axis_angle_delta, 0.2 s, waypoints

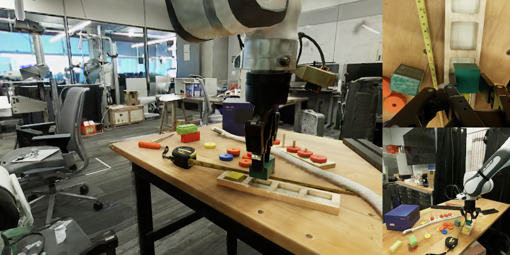R 441 -46 56, 0 1 -100, -96 -29 0, 31. Camera 58 -288 220, 64 74 -21, 75 -66 -1

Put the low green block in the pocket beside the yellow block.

position: 0.1 0.0 -0.2; rotation: -0.30 0.10 -0.95 0.8; gripper: 0.0
